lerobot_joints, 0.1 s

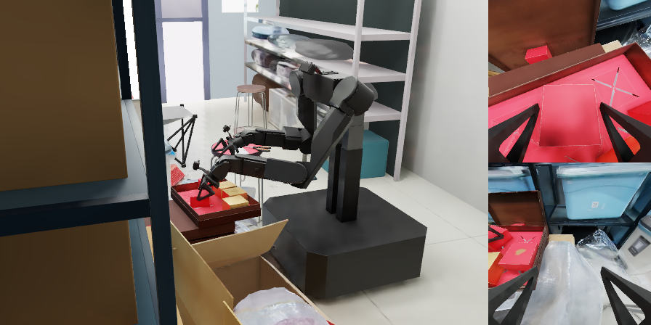R joints 13 18 -13 -109 -22 6 32, 388 -337 111, 92 1 -39, 0 -100 -2, 99. L joints 36 0 -49 66 22 26 -53, 561 -27 49, 62 -15 -77, -30 -95 -5, 99. Camera 989 1685 829, -32 -88 -34, -94 34 0
{"right_j1.pos": 13.2, "right_j2.pos": 18.0, "right_j3.pos": -13.3, "right_j4.pos": -109.3, "right_j5.pos": -22.4, "right_j6.pos": 6.2, "right_j7.pos": 32.4, "right_grip.pos": 99, "left_j1.pos": 36.1, "left_j2.pos": 0.4, "left_j3.pos": -48.8, "left_j4.pos": 65.9, "left_j5.pos": 21.8, "left_j6.pos": 26.2, "left_j7.pos": -53.4, "left_grip.pos": 99}

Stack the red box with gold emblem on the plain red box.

{"right_j1.pos": 13.2, "right_j2.pos": 18.0, "right_j3.pos": -13.3, "right_j4.pos": -109.3, "right_j5.pos": -22.4, "right_j6.pos": 6.2, "right_j7.pos": 32.4, "right_grip.pos": 99, "left_j1.pos": 36.3, "left_j2.pos": 0.4, "left_j3.pos": -48.8, "left_j4.pos": 66.1, "left_j5.pos": 21.8, "left_j6.pos": 26.2, "left_j7.pos": -53.4, "left_grip.pos": 100}
